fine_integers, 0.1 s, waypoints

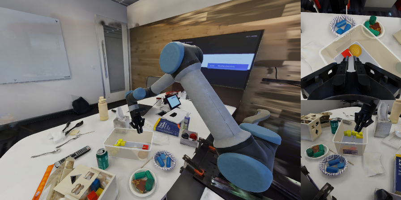R 578 64 152, -52 12 -85, 11 99 7, 14. Camera 75 534 645, 62 -71 -34, -74 -67 3
57815,6373,15246,-1112,-25853,-1321,1411

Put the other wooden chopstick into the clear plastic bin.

51635,-5021,15545,-9015,-23387,-3840,1409
